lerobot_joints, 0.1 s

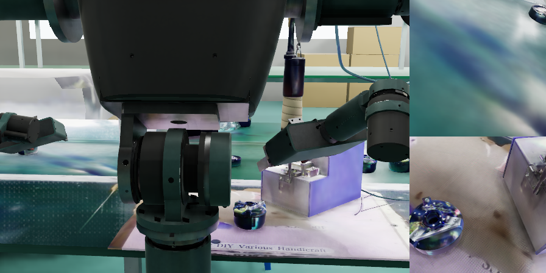R joints 83 -54 -10 134 -87 -74 -117, 74 -174 139, 73 42 -54, 52 -86 4, 86. L joints -74 -98 105 -138 23 32 -24, 404 417 89, 94 0 -35, 10 -96 27, 86. Camera -778 -96 366, 97 8 -21, 8 -100 0
{"right_j1.pos": 83.3, "right_j2.pos": -54.3, "right_j3.pos": -10.1, "right_j4.pos": 133.9, "right_j5.pos": -86.9, "right_j6.pos": -73.7, "right_j7.pos": -117.5, "right_grip.pos": 100, "left_j1.pos": -74.1, "left_j2.pos": -97.8, "left_j3.pos": 104.9, "left_j4.pos": -138.1, "left_j5.pos": 23.0, "left_j6.pos": 31.6, "left_j7.pos": -24.2, "left_grip.pos": 100}

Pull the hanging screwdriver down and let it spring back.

{"right_j1.pos": 82.7, "right_j2.pos": -44.5, "right_j3.pos": -14.5, "right_j4.pos": 134.9, "right_j5.pos": -104.1, "right_j6.pos": -73.2, "right_j7.pos": -105.5, "right_grip.pos": 100, "left_j1.pos": -74.1, "left_j2.pos": -97.8, "left_j3.pos": 104.9, "left_j4.pos": -138.1, "left_j5.pos": 23.0, "left_j6.pos": 31.6, "left_j7.pos": -24.2, "left_grip.pos": 100}
